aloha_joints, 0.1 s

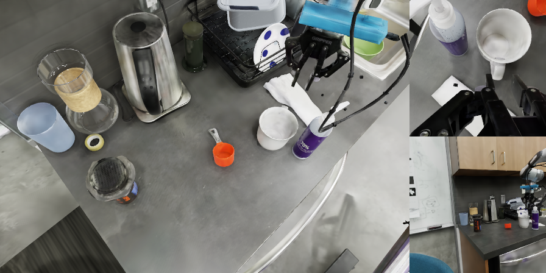R joints -7 11 -12 -108 19 101 36, 521 -96 164, -18 37 -91, 88 47 1, 28. Camera 379 322 643, 34 -30 -89, -66 -75 0
[-0.125, 0.195, -0.206, -1.891, 0.335, 1.767, 0.632, 0.32]

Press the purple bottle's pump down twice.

[-0.058, -0.085, -0.186, -2.050, 0.164, 1.812, 0.775, 0.00]
